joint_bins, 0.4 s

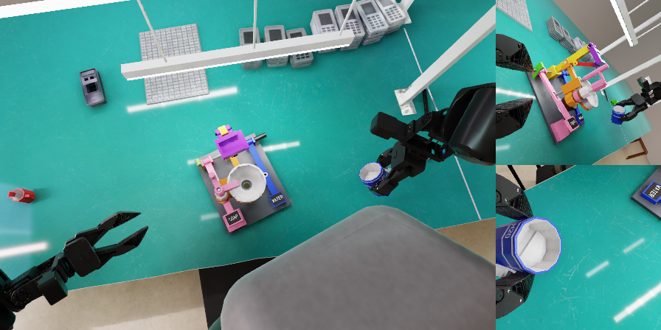R joints -80 -83 100 -124 -51 61 38, 265 -331 89, -15 25 -96, 81 -52 -26, 64. L joints -10 83 -66 -75 15 -73 -6, 275 301 151, 37 -89 -28, -85 -20 -48, 35. Camera 168 51 861, 27 -6 -96, -21 -98 0

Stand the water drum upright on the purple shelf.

137 105 130 118 112 86 97 62 128 128 128 128 128 128 128 101
